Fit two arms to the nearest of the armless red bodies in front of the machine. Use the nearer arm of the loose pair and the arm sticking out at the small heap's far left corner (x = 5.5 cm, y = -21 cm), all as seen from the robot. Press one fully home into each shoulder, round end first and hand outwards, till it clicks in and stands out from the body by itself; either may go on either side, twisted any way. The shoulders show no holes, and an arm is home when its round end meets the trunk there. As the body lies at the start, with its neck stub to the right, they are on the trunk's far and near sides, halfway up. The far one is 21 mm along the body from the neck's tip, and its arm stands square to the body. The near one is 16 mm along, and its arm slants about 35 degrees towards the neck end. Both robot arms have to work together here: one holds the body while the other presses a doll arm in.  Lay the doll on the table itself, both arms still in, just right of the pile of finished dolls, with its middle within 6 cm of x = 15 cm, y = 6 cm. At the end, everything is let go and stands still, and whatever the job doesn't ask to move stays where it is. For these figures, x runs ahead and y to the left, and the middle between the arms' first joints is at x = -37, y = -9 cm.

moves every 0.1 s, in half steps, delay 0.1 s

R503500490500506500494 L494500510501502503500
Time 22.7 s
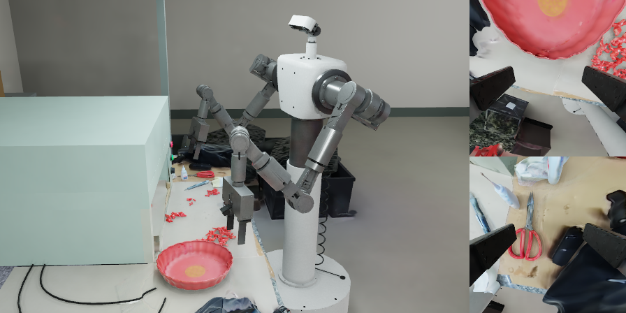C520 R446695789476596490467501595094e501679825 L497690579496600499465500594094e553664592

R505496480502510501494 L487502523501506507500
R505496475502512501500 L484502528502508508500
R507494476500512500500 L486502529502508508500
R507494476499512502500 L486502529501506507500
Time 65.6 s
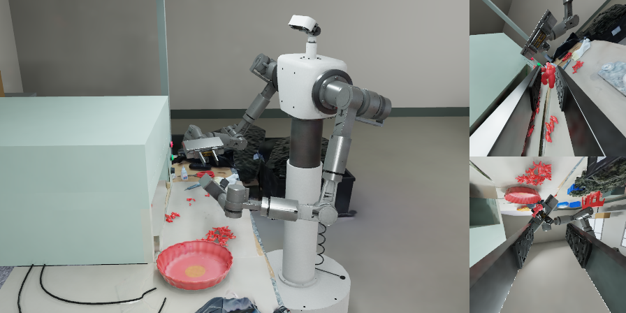C520 R474666686528519406596498528046e504682809 L473677663473507596567573513018e572672584

R498510520507494520500e483492506 L497506501498500492490
R498512520510494519500e485492506 L499506502498500492490
R499514522511492525500 L499508502497500489490
R498508515507494520500 L497506501496500491490
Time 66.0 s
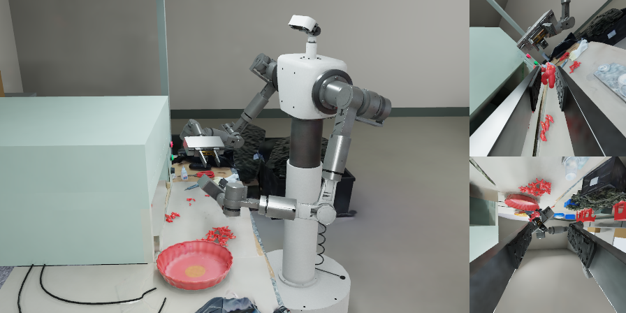C520 R475669690530529409594509533050e501681811 L473678663474510596571570511018e571671583

R496514516508494518500 L497508501496500491490
R496518519512492523500 L497508501497500489490
R493514517511494518500 L497506501498502492490
R493514517511494518500 L497506501498502492490
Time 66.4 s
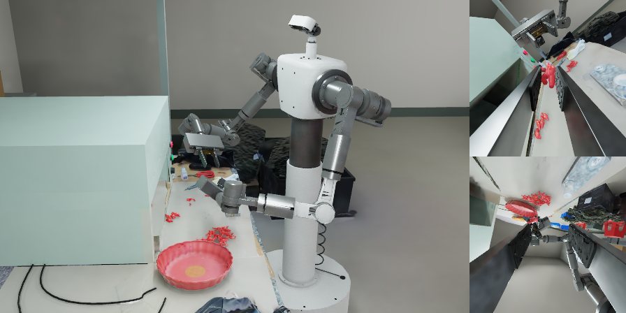C520 R474672694529541413589522540050e495678814 L472680663476515596576564510018e569669581

R492520518512494520500 L497506501497500489490
R492516514511494518500 L497506501496500491490
R492518514511494518500 L497508501496500491490
R490520517512494520500 L497508501497500489490e491498504
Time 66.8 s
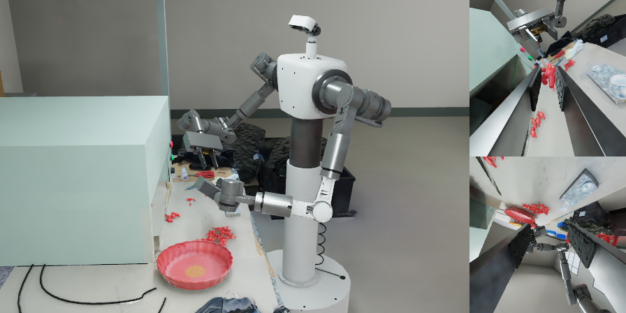C520 R472676697526551418584530546050e491675815 L472681664477518596580560508018e567668580

R491518516512494516500 L498506499498500492490e493498505
R491518516512494516500 L499506502498500492490
R490520517513494519500 L497508501497502489490
R491516516512494516500 L497506501496502491490
